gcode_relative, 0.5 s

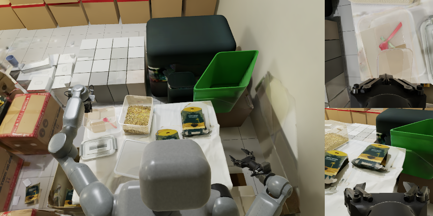R 301 -447 217, 76 31 -57, 39 -92 2, 89. L 664 475 187, 18 8 -98, -98 7 -17, 3. Camera -81 -16 1346, 54 -1 -84, -5 -100 -2

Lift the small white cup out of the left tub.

T1 G91 G1 X5.2 Y16.5 Z1.6 A0.1 B-0.8 C1.2 S89.4
T2 G91 G1 X-20.3 Y-32.6 Z6.7 A-0.3 B0.5 C-2.0 S0.0
